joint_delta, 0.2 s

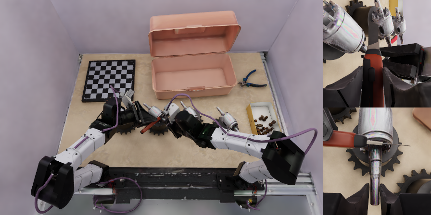R joints 57 81 42 0 8 4, 225 -1 97, 54 57 -62, 74 -67 3, 16. L joints -20 64 30 4 38 -54, 234 82 154, 42 -82 -40, -6 -46 88, 31. Camera -145 12 977, 47 3 -88, 2 -100 -3

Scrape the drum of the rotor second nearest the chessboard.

R500500500500500500484 L484478503480498505469
